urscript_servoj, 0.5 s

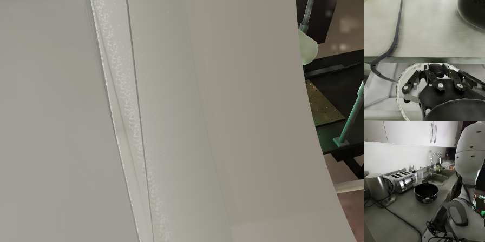R joints 28 47 23 -127 -119 127 -22, 384 355 -54, 69 -4 -73, -5 -100 1, 48. Camera 782 1022 1162, -24 -67 -70, -94 33 0
servoj([0.4821, 0.8211, 0.4094, -2.2136, -2.0740, 2.2247, -0.3890])
rq_move(116)

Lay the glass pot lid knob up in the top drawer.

servoj([0.5226, 0.9239, 0.3626, -2.1287, -2.1535, 2.1494, -0.3356])
rq_move(231)
